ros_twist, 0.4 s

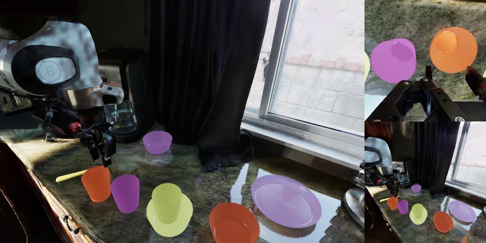R 398 68 133, -1 -3 -100, -9 100 -3, 51. Camera 198 -391 491, 68 56 -47, 63 -77 0

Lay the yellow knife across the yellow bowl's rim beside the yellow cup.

twist: {linear: {x: -0.034, y: 0.109, z: -0.001}, angular: {x: 0.02, y: 0.00, z: -0.32}}
gripper: {position: 0.051}
